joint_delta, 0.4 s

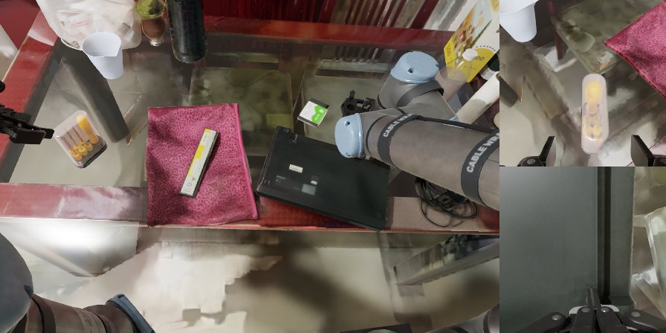R joints -83 -103 -120 -47 90 -60, 492 -374 48, -1 0 -100, 92 -39 0, 0. L joints -49 -90 -122 -51 56 77, 537 393 183, 45 -36 -82, -63 -78 -1, 70. Camera 67 14 762, 50 -10 -86, -11 -99 6

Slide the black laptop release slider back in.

R506496501503499506501 L500500500500500500499
